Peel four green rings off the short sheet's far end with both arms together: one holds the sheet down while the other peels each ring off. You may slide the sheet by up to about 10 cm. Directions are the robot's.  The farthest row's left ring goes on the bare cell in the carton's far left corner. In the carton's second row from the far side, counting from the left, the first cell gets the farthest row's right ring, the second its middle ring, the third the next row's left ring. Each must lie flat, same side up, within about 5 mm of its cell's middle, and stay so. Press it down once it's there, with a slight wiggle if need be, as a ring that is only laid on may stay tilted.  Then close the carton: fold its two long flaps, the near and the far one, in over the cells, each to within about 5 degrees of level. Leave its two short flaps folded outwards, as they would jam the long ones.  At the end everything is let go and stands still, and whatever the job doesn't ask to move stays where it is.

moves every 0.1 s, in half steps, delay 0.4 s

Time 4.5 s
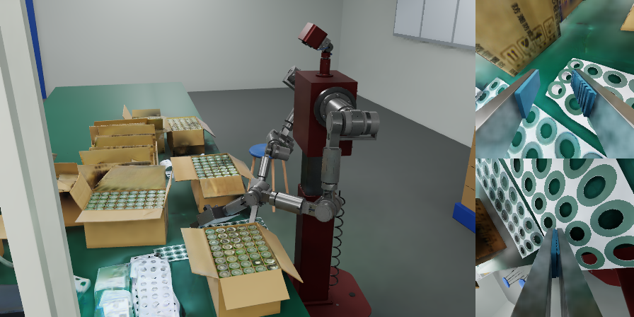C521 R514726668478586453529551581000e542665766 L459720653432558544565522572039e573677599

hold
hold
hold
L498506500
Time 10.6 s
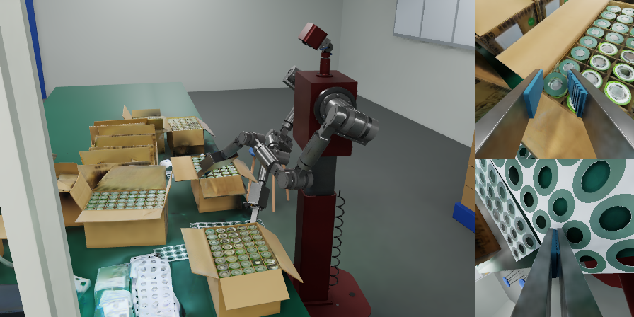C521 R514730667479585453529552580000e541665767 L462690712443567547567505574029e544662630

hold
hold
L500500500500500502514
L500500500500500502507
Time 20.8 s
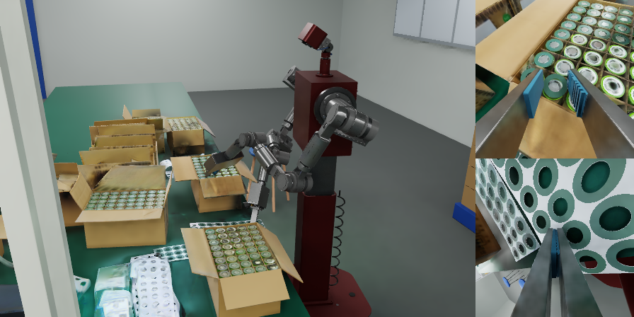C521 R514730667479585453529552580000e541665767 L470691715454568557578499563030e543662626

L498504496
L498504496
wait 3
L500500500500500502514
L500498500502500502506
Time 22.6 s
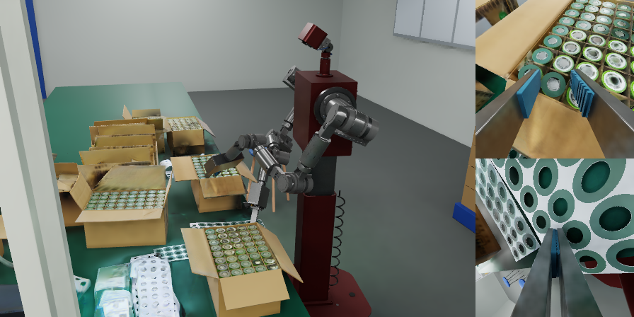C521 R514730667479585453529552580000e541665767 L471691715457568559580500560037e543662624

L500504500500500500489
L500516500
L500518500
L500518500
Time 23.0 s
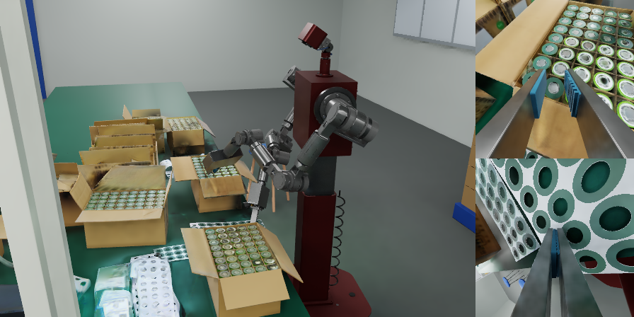C521 R514730667479585453529552580000e541665767 L471688715461568561584499554019e540659622

L500514500
L500512500
L500486500
L500462500
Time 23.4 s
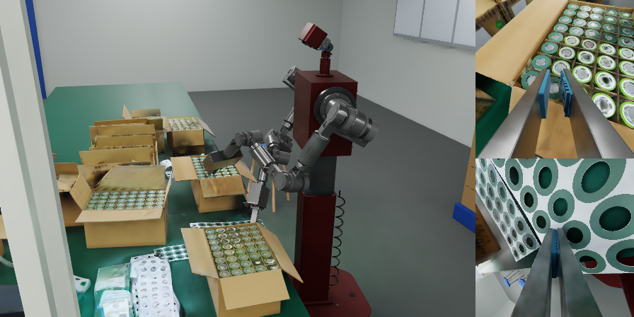C521 R514730667479585453529552580000e541665767 L471689715460568562584499554013e540660622

L492458463500500500504
L485462428498498500500
L478482395498496500508e500502440
L476496381498496498506e509506429
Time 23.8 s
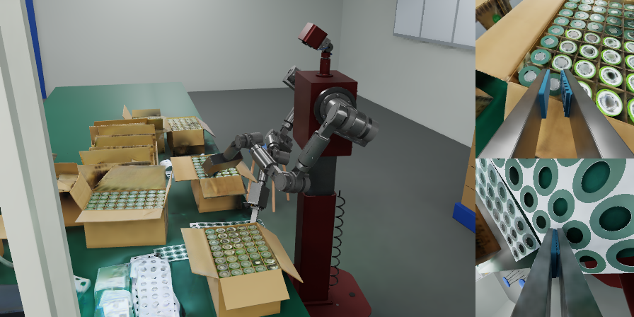C521 R514730667479585453529552580000e541665767 L471690714461569561584500554013e541660621

L474502377498494498508
L476500377498494500506
L477508389498494500509
L480518401498494498507
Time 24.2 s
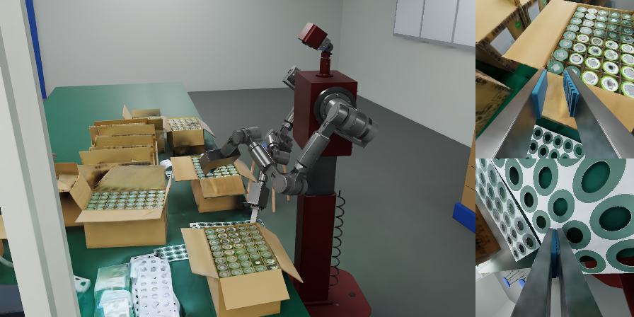C521 R514730667479585453529552580000e541665767 L468683698460569560583500555021e539659611

L482538418496496500505
L481552430496496504500
L484582456495498508500
L486604477493498509500
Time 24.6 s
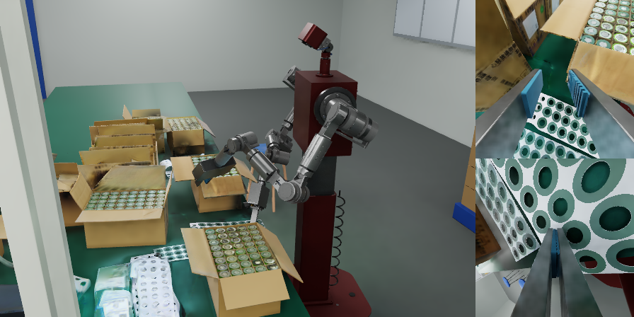C521 R514730667479585453529552580000e541665767 L463684674458570558581500559033e542659596

L491608493493498509500
L492600499495500510500
L494578501
L494558499
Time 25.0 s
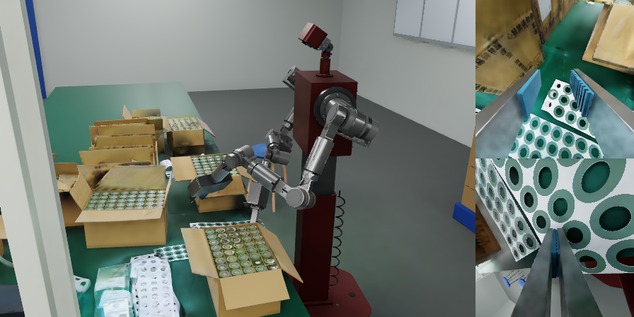C521 R514730667479585453529552580000e541665767 L459698662454570554579506560036e548661590

L494540497
L496530498
L498516500
hold
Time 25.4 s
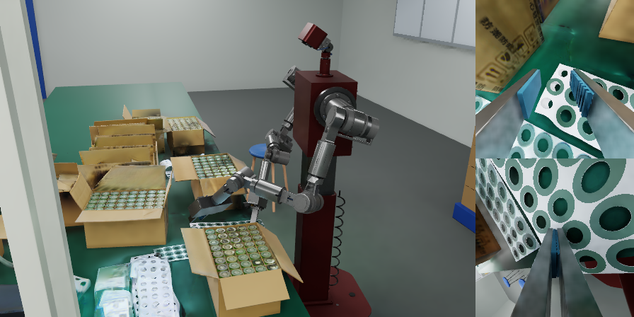C521 R514730667479585453529552580000e541665767 L458718660451570552579511560036e553666593

hold
hold
L498504504
L497510506
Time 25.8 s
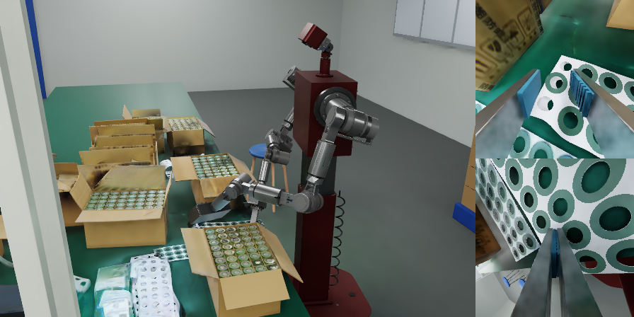C521 R514730667479585453529552580000e541665767 L457723660451570552579511560036e553667594

L498510504
L498510500
L498508500498500500488
L500504500498500500488
L500500500500500500494
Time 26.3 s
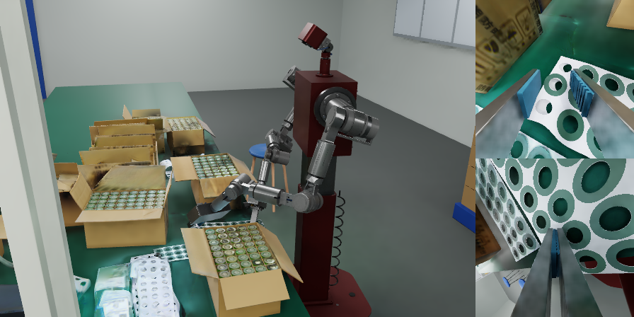C521 R514730667479585453529552580000e541665767 L456724661450570552579511560036e553667595

hold
L502490500
L504480502
L504470502
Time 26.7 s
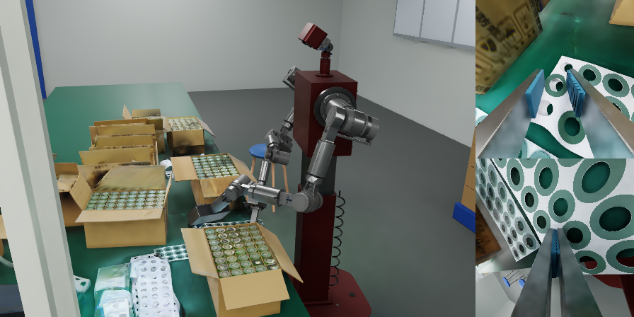C521 R514730667479585453529552580000e541665767 L456725661450570552579512560027e553667596

L504464502
L502480502
L500496500
hold
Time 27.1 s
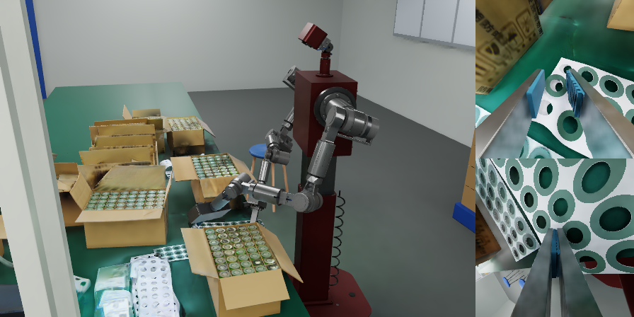C521 R514730667479585453529552580000e541665767 L456722662450570552579511560026e553667596

hold
hold
L501512494500500498511
L499522490500500496511
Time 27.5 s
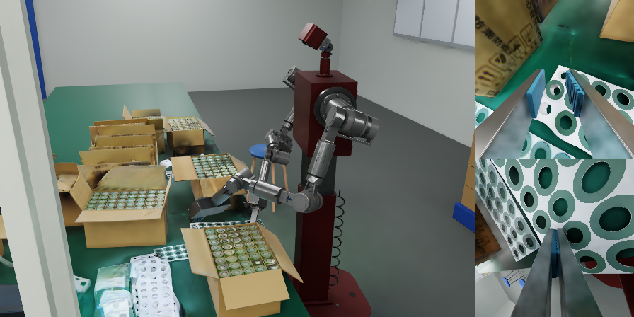C521 R514730667479585453529552580000e541665767 L457718662450569552579511560026e553666595

L499524494500500498505
L496520498
L498512500
hold
hold
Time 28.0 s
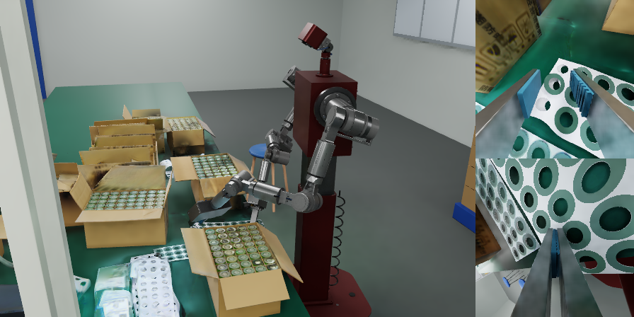C521 R514730667479585453529552580000e541665767 L457722661452571552579510560036e553666595

hold
L498504502
L496510504
L496512504
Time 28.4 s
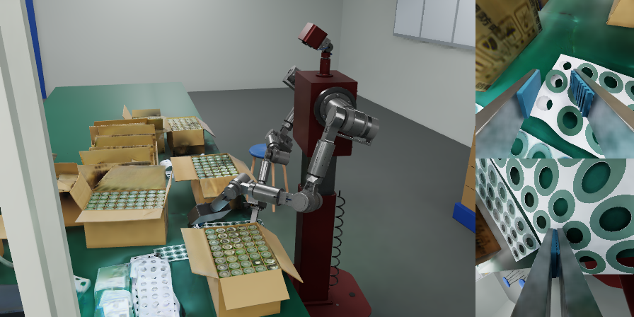C521 R514730667478585453529552580000e541665767 L457724660452571552579510560037e553666595

L498512500
L500508500500500500488
L500504500500500500488
L500502500500500498494
hold
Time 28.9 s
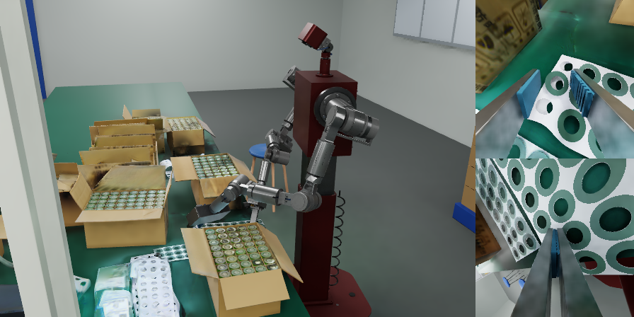C521 R514730667478585453529552580000e541665767 L456725661451570552579510560037e552666596

L502494500
L502486502
L502480502
L504474500
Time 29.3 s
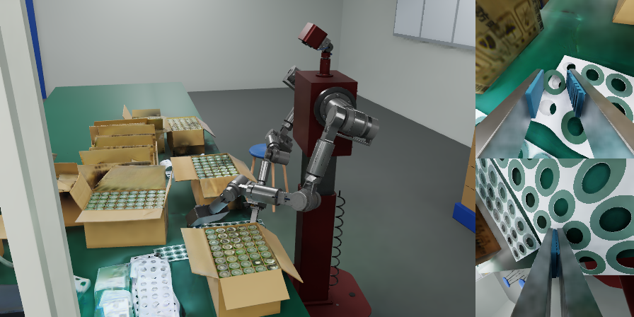C521 R514730667478585453529552580000e541665767 L455725661451570552579511560027e552666596

L504474500
L502476500
L500486500
hold
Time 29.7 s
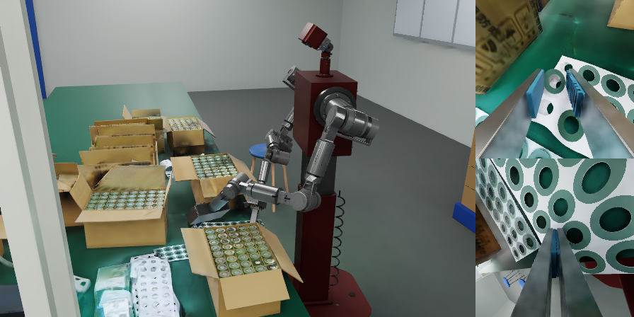C521 R514730667478585453529552580000e541665767 L456723661452571552579510560026e552666596

hold
hold
L494510503500500500512
L487520507500500500512
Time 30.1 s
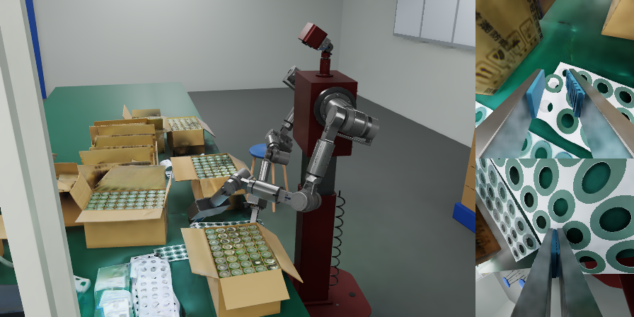C521 R514730667478585453529552580000e541665767 L456719662452571552579510560026e552666595

L489518505500500500505
L494514501
L498508500
hold
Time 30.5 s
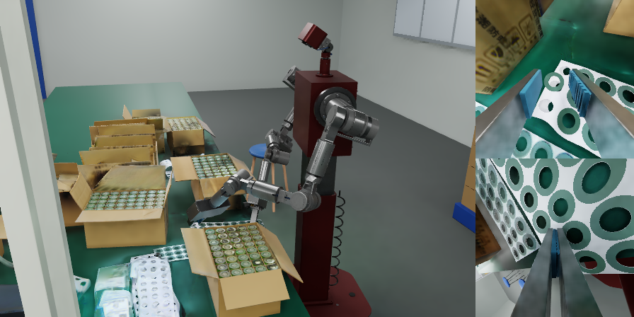C521 R514730667478585453529552580000e541665767 L456721661452571551579510560036e551665595

hold
hold
L498504502498500502500
L498508502497500506500
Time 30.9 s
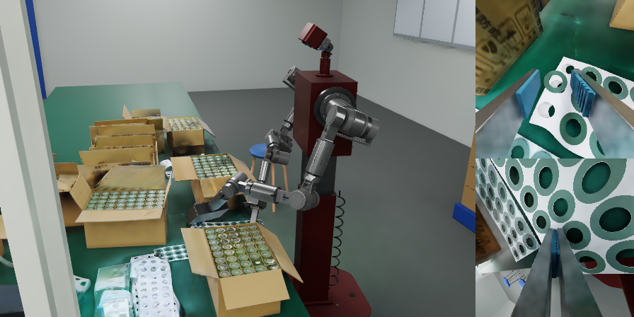C521 R514730667478585453529552580000e541665767 L455724662452571551579510560038e550665597

L498508502495500506500
L498510500496500504500
L498506502
hold
hold
